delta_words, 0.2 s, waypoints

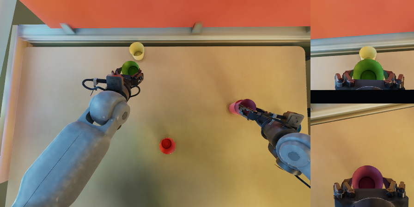R 411 676 62, 10 88 47, 98 0 -21, 76. L -108 610 215, 4 74 68, 100 2 -7, 75. Camera 808, -1 99 11, 100 1 0

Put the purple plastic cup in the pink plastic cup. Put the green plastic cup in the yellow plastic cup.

R left 9 near 10 tipaway 0 close 40 L right 0 close 41
